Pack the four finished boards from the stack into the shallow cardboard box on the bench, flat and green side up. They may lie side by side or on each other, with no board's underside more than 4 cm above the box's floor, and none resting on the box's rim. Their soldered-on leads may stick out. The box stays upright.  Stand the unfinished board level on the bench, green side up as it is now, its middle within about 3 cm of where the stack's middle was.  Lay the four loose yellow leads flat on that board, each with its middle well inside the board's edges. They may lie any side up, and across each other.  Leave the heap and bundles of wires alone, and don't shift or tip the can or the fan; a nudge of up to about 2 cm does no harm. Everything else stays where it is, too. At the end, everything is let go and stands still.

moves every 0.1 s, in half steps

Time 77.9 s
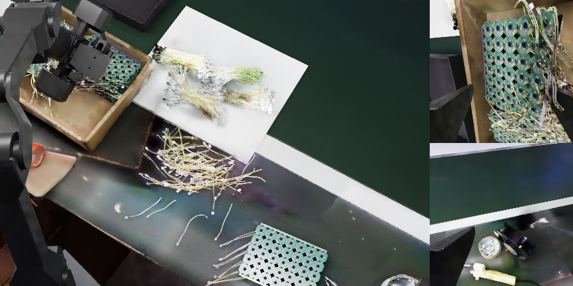C566 R582678266554564555573498432086 L441734392522590537450543425081

L496530498
L497514494
L493496489
L493480489
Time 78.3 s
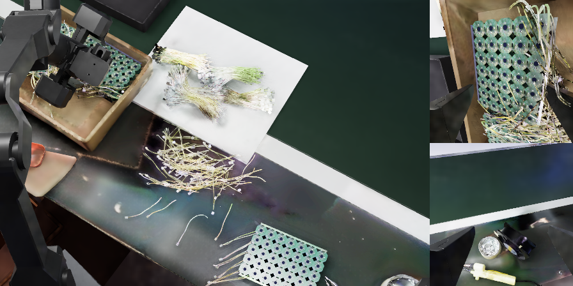C566 R582678266554564555573498432086 L440737391522590537450543425081

L493476489
L495482491
L498480496
L498474498
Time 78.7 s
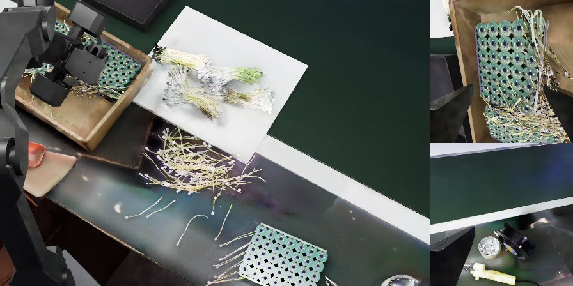C566 R582678266554564555573498432086 L439732390522590537450543425081

L498468498
L500478498
L500480498500500500505
L498476500500500500505
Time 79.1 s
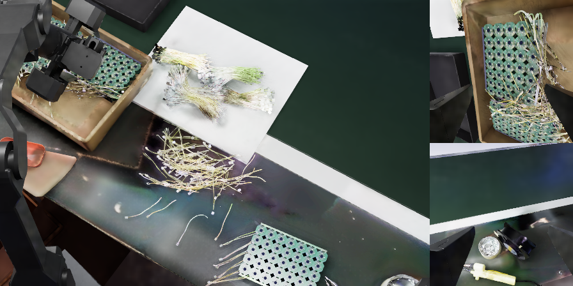C566 R582678266554564555573498432086 L439728389522590537450543425083

L500468500
L500468500
L500470498
L500482498
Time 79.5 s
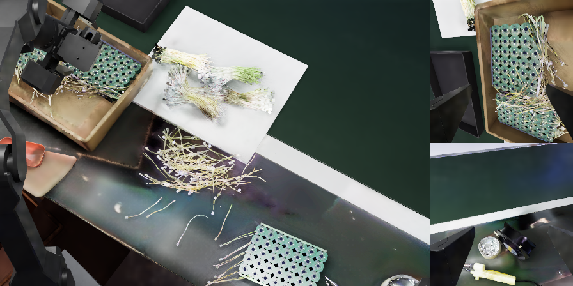C566 R582678266554564555573498432086 L439722390522590537450543425086

L500492500
hold
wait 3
L502502500
L504502498
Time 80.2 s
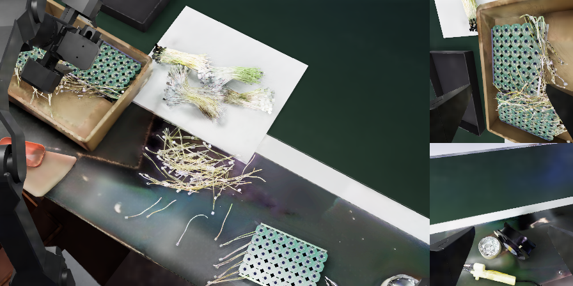C566 R582678266554564555573498432086 L439721390522590537450543425086

L508502497498496498500
L514500498496494496500
L520502498494492495500
L522500498494492495500
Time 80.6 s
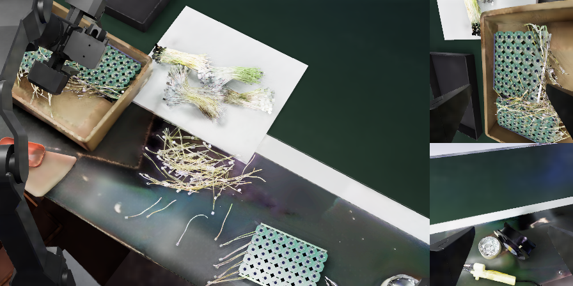C566 R582678266554564555573498432086 L442721389523590536454543422086

L526502497495490493500
L533502495493488493500
L537506494491486493500
L539504492491484493500
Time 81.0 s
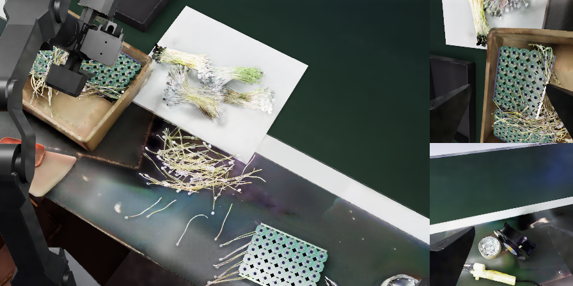C566 R582678266554564555573498432086 L449722388524591533462540416086

L541504490491484493500
L547506489489482491500
L550506487487480491500
L552504485487480491500
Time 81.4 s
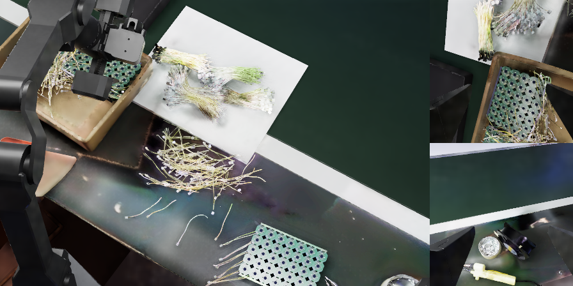C566 R582678266554564555573498432086 L459723385525592529476535409086

L554504484487478493500
L556504480487476493500
L559506478485476492500
L559506476485474492500
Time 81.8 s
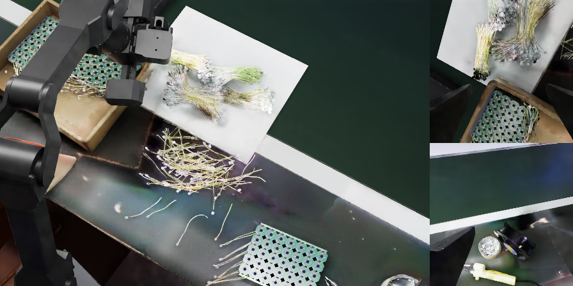C566 R582678266554564555573498432086 L469724382525594524490527404086

L561506472485474492500
L562506470485472494500
L562508466485472494500
L562506464484470496500
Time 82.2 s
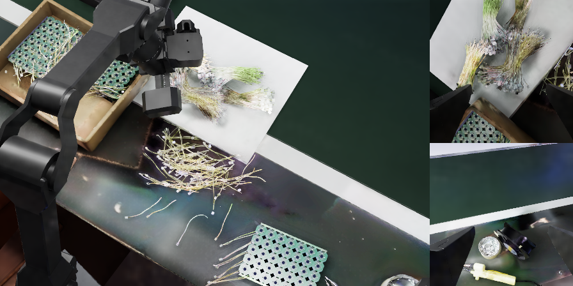C566 R582678266554564555573498432086 L483725375524595518512515402086

L561506460484470496500
L563506458484470496500
L561508456484470496500
L559506454484468498500
